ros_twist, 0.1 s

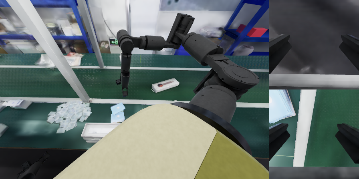R 471 -273 105, 16 4 -99, 82 -56 11, 75. L 588 402 -173, 72 0 -69, 2 -100 3, 78. Base. Head -42 49. Camera 101 -42 609, 49 -44 -75, -67 -74 0

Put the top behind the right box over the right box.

right_twist: {linear: {x: 0.026, y: -0.358, z: -0.027}, angular: {x: -0.13, y: -0.01, z: 0.18}}
right_gripper: {position: 0.078}
left_twist: {linear: {x: 0.000, y: 0.000, z: 0.000}, angular: {x: 0.00, y: 0.00, z: 0.00}}
left_gripper: {position: 0.078}
cmd_vel: {linear: {x: 0.000, y: 0.000}, angular: {z: 0.00}}
head: {pan: 0.00, tilt: 0.00}
